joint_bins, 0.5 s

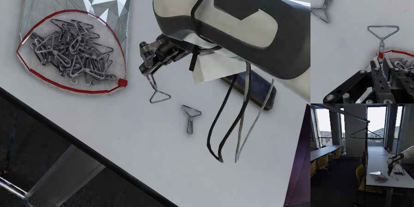R joints -25 42 8 -90 -5 132 -30, 670 -212 91, 1 1 -100, -25 97 1, 12. Camera 302 210 696, 38 -52 -76, -22 -85 47

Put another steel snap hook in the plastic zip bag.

152 136 121 141 131 132 188 0
